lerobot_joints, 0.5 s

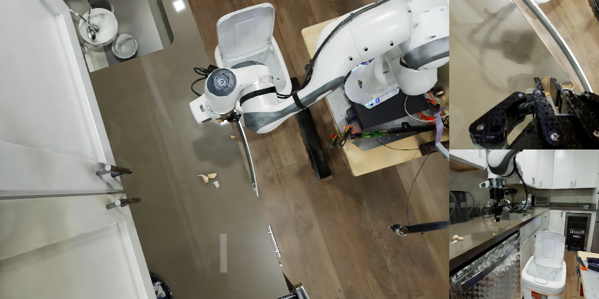R joints 2 12 -4 -111 2 125 -55, 607 -12 78, 2 1 -100, -79 61 -1, 17. Camera 668 222 1149, -4 -11 -99, -95 30 0
{"j1.pos": 2.0, "j2.pos": 11.9, "j3.pos": -3.6, "j4.pos": -111.4, "j5.pos": 2.4, "j6.pos": 124.8, "j7.pos": -54.8, "grip.pos": 20}

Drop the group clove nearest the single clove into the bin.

{"j1.pos": -0.3, "j2.pos": 1.8, "j3.pos": -6.4, "j4.pos": -122.7, "j5.pos": 1.2, "j6.pos": 124.9, "j7.pos": -50.6, "grip.pos": 0}
